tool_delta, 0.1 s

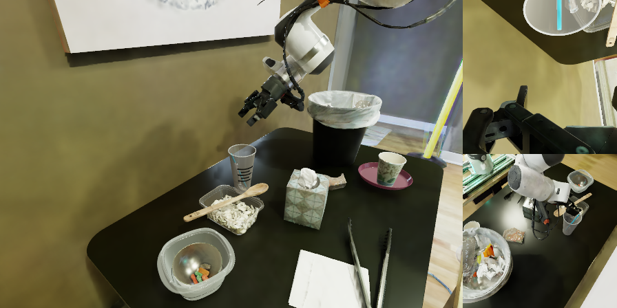R 33 278 773, -71 67 -21, 28 -1 -96, 88. Camera 562, -1 46 89, 100 3 0

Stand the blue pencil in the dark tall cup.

R500498501500500500501
